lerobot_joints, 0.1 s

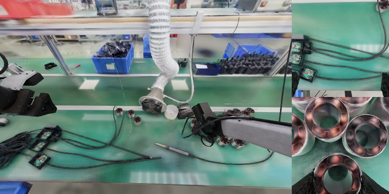R joints 13 96 51 -28 22 45, 339 -298 32, 36 -31 -88, -60 -80 4, 44. L joints 11 77 98 -85 5 12, 272 352 299, 44 0 -90, -2 -100 -1, 94. Camera 51 -4 561, 73 2 -68, 2 -100 -1
{"right_j1.pos": 13.1, "right_j2.pos": 95.8, "right_j3.pos": 51.4, "right_j4.pos": -27.7, "right_j5.pos": 22.0, "right_j6.pos": 45.0, "right_grip.pos": 46, "left_j1.pos": 11.4, "left_j2.pos": 77.1, "left_j3.pos": 97.9, "left_j4.pos": -84.9, "left_j5.pos": 5.1, "left_j6.pos": 11.6, "left_grip.pos": 100}

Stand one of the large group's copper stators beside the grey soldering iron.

{"right_j1.pos": 23.3, "right_j2.pos": 91.7, "right_j3.pos": 62.2, "right_j4.pos": -43.6, "right_j5.pos": 24.4, "right_j6.pos": 53.0, "right_grip.pos": 0, "left_j1.pos": 11.4, "left_j2.pos": 77.1, "left_j3.pos": 97.9, "left_j4.pos": -84.9, "left_j5.pos": 5.1, "left_j6.pos": 11.6, "left_grip.pos": 100}
